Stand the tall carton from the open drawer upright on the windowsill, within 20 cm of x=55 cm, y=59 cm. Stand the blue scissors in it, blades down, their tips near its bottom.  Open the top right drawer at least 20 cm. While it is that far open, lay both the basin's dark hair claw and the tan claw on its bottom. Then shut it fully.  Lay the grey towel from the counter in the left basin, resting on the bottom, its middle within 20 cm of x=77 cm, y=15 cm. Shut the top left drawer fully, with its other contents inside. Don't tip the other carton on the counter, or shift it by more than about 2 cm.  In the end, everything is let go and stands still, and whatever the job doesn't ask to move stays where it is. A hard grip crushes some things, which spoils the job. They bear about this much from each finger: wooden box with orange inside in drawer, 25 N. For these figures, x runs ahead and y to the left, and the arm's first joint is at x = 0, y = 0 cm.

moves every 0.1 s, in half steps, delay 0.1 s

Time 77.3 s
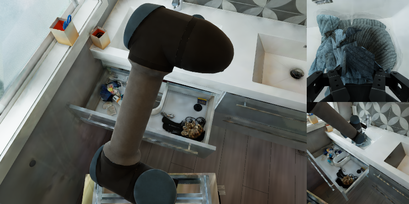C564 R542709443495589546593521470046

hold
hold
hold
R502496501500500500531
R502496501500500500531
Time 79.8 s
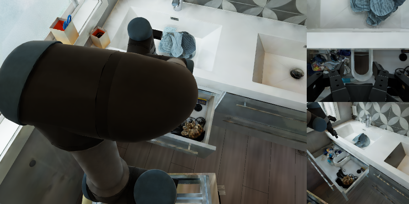C564 R494683385509596528595500469055

R364534296
R366536297
R367536297
R370536301
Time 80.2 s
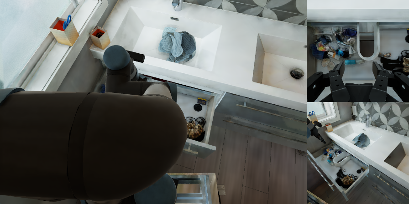C564 R477687360509596528595500469055

R376540311
R384544319
R395566336
R405586347
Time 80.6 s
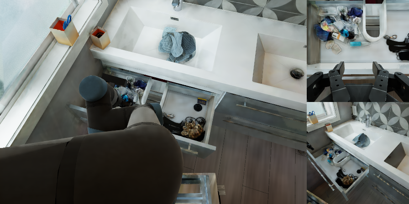C564 R462692338509596528595500469055

R426620377
R445648402
R464666431
R479676452
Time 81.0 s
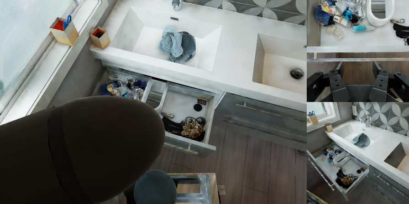C564 R453707324509596528595501469055

R493662474
R500646491
R504620500
R505598509
